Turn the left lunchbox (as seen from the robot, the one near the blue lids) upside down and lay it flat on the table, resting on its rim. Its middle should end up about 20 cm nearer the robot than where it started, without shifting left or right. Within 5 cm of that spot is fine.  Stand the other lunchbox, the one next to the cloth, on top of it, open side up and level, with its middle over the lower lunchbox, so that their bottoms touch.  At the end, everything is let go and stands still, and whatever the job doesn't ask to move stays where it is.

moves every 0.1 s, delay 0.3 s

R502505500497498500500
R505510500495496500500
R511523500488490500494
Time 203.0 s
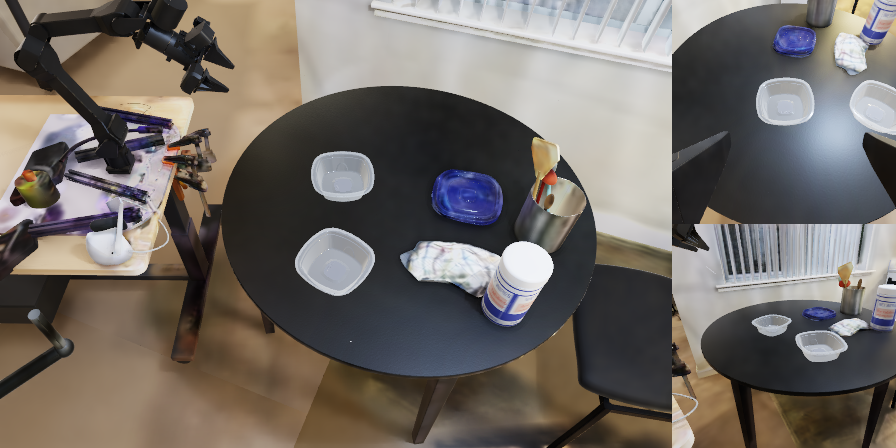C552 R435676495579561498499499400086

R515533500482486500494
R521548500473479500489
R524557499467475500500
R526565499464472501487
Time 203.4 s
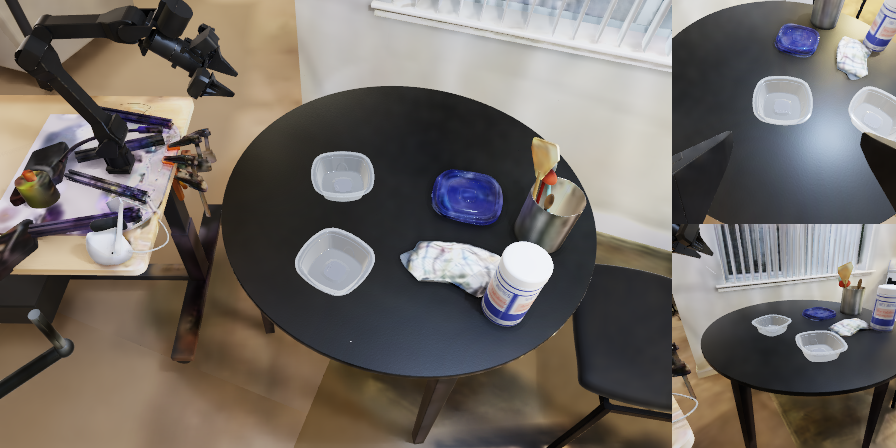C552 R439685495579561499511484402076

R527566500463471501500
R529566499463471500488
R529566499463471499500
R530563500466473499489
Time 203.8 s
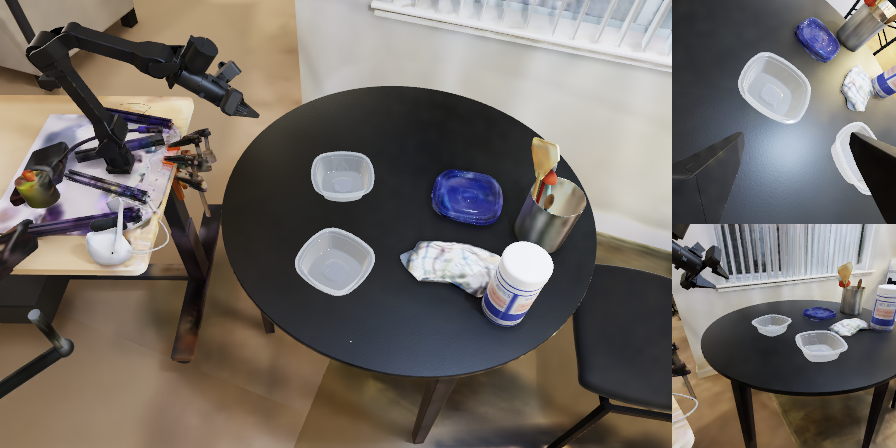C552 R449709495579562500544443430059

R531561500469475500500
R529548500478482500493
R527537500485488499500
R521521500492495499500
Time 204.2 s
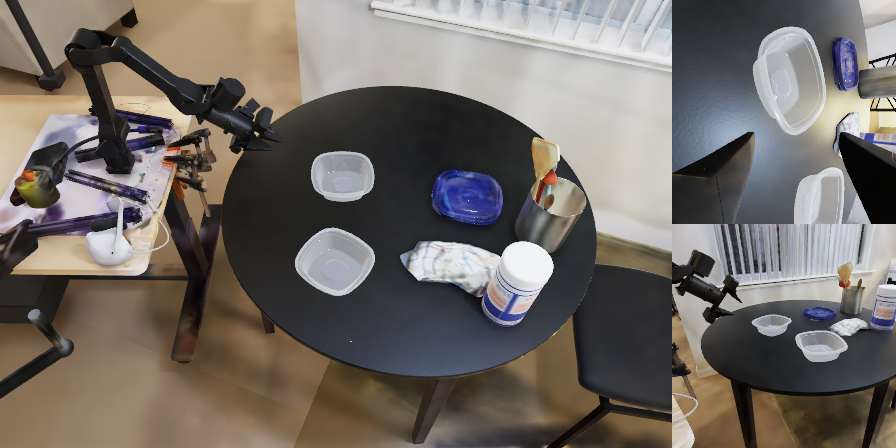C552 R461735495579561501561422484046

R514513500496498500500
R507505500
R502502499
R501499500
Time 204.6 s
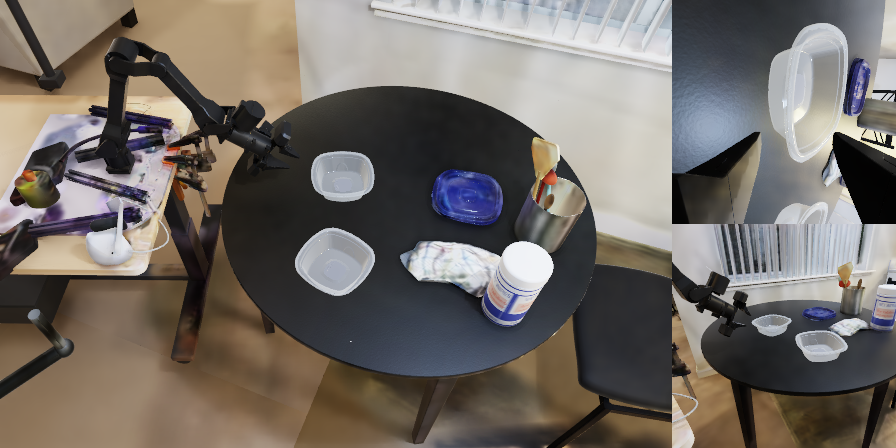C552 R469746495579561502561421502047

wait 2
R503502499
R506504498
R513511499500500500494
R520515499500500499494
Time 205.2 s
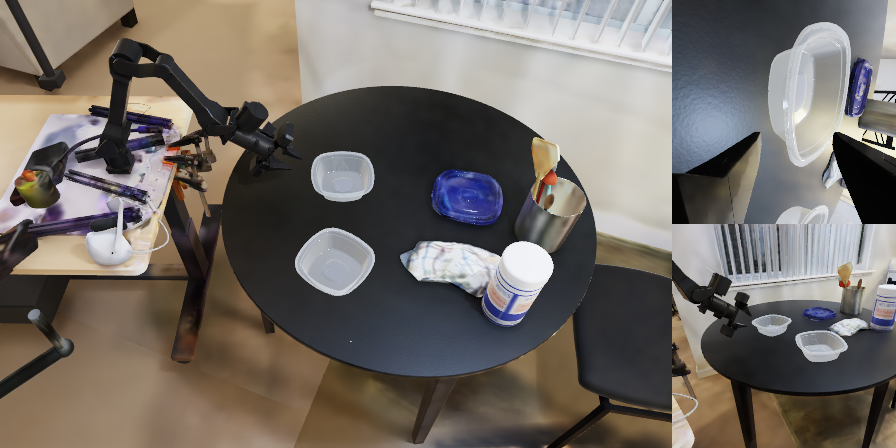C552 R470747495579561502561421502047

R522516499500500499492
R522516500
R518513500500500500492
R515510500
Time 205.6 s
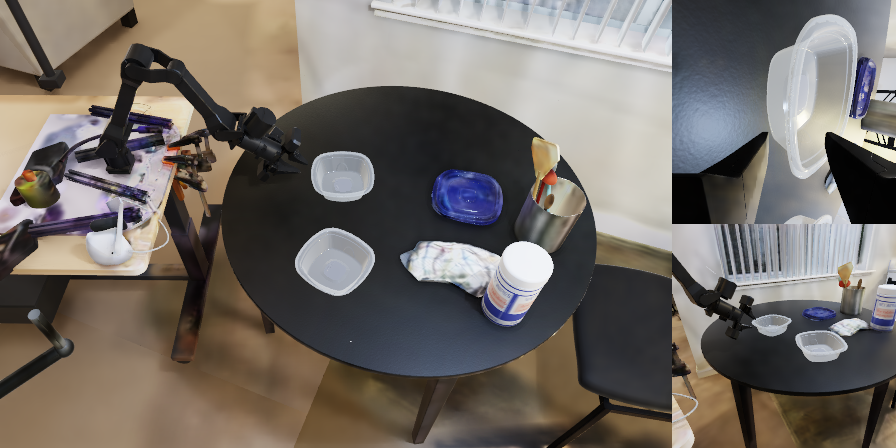C552 R477753494579561501561421502040

R511507500500500500495
R509506501
R504503501500500500469
R502501500499500500469
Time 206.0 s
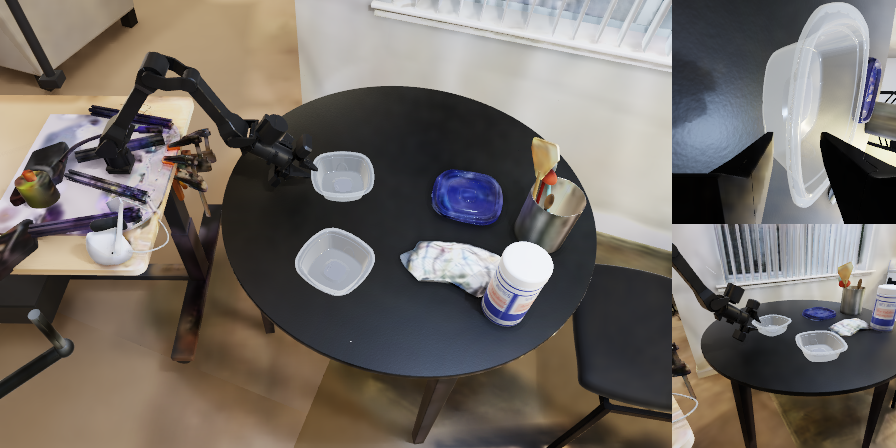C552 R482757494579561502561421502030

R500501500500500500484
R500500499500500500494
R499501500500500500494
R500501500499500500494
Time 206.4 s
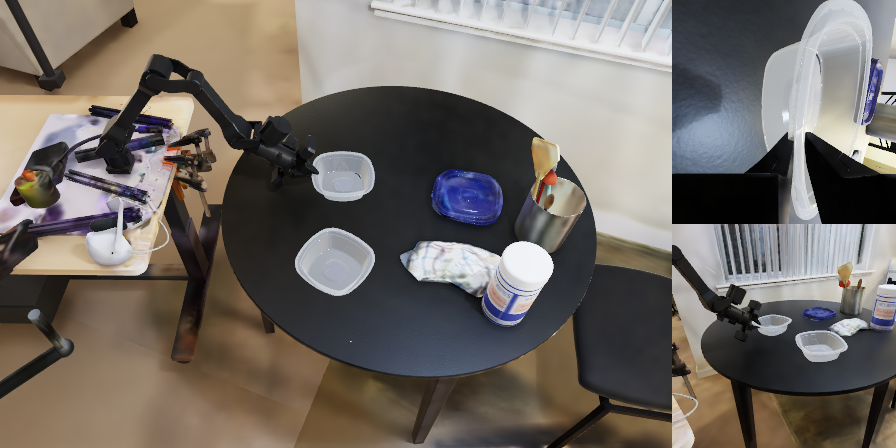C552 R484758494580561502561420502006

hold
hold
hold
hold
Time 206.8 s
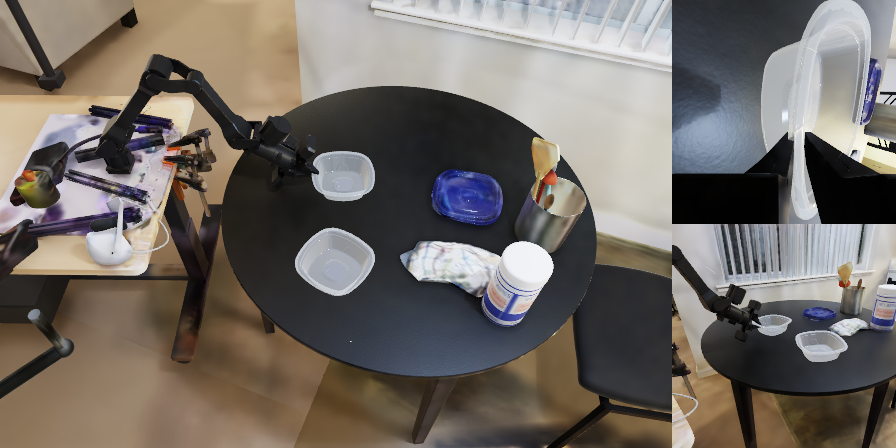C552 R484758494580560502560420502005

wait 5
R499494499502501500494
R499489500503502500494
R497476500510507499494
R495464500516511497495
R490458500527518495495
R487459500535523495495
R484467500540525495495
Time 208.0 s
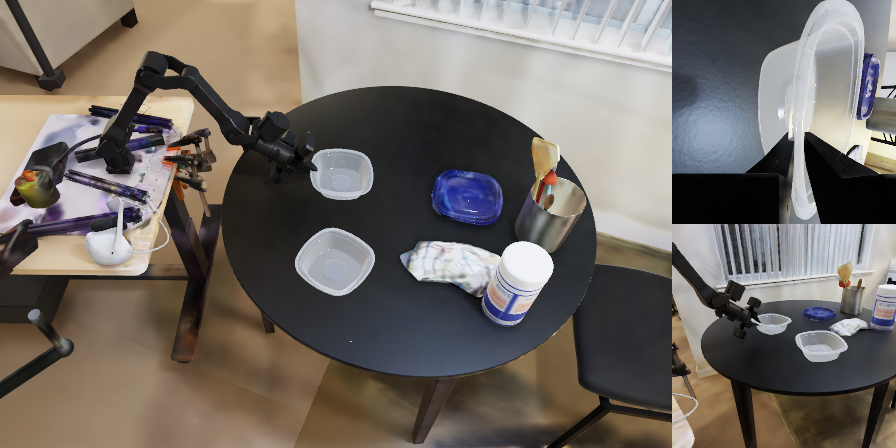C552 R483750494580560501560421488005

R484471500540524495495
R482478500541523495495
R483480500542523495495
R482484499542522495495
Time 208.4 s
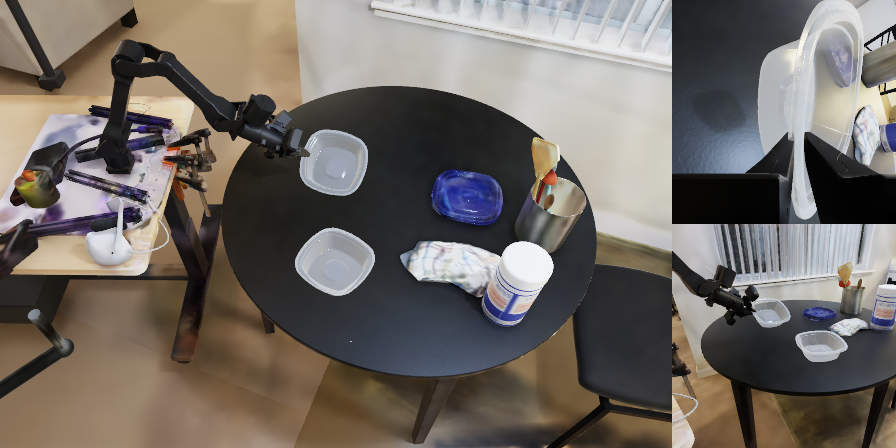C552 R477737495584554502541438433005

R482486500542521495495
R482489500542519495495
R482489500543518495495
R482491501544517496495
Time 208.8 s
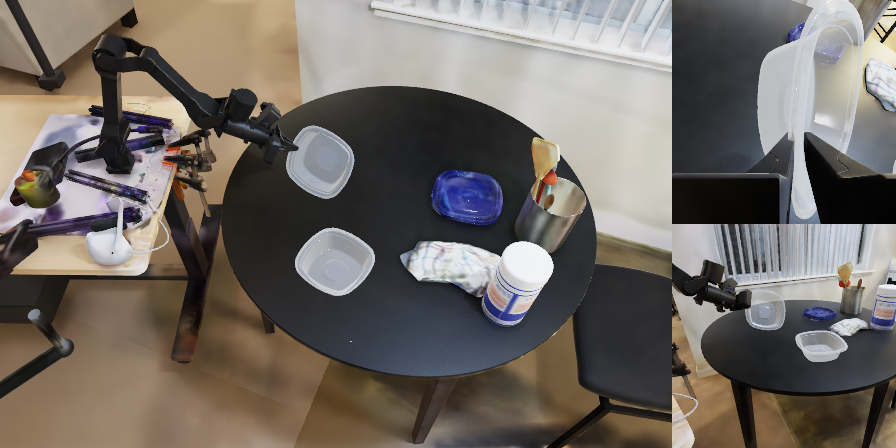C552 R470730495588547503512485402005

R482493500544517496495
R482496500544516497495
R481497500545515497495
R481499500546514496495
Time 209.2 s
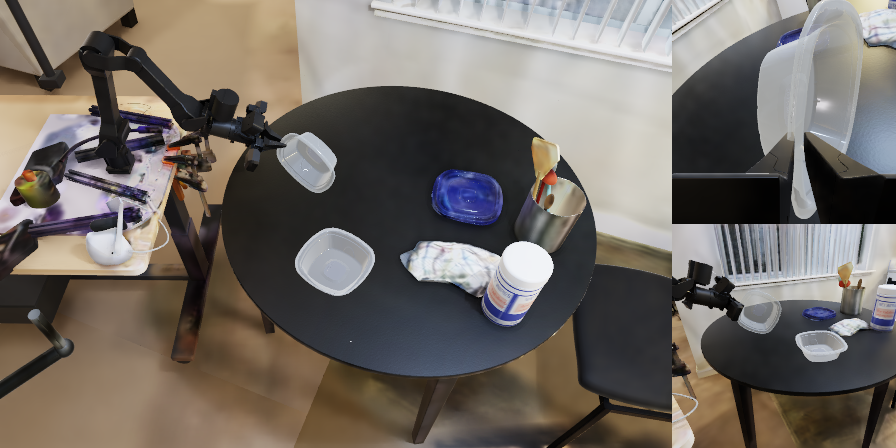C552 R463727495592539506487543411005

R481501500546513496495
R483506500543512497495
R484510501540510498495
R489511500526506498495
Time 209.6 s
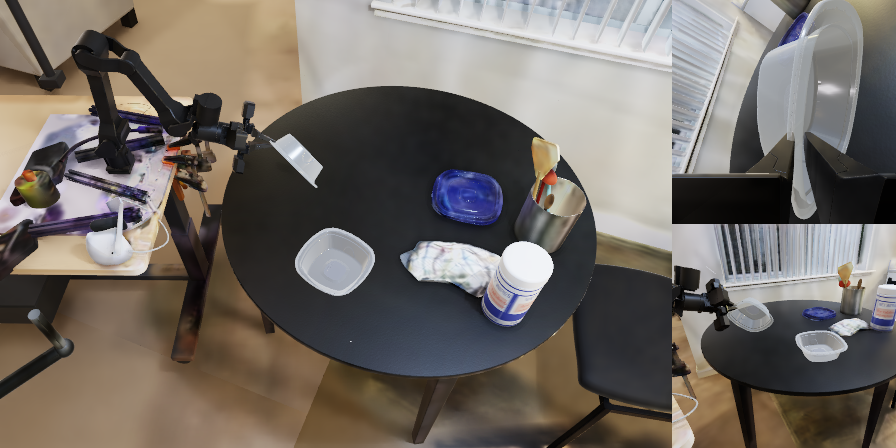C552 R456726495595532508476583450005

R494511500514503499495
R498506500504501499495
hold
hold
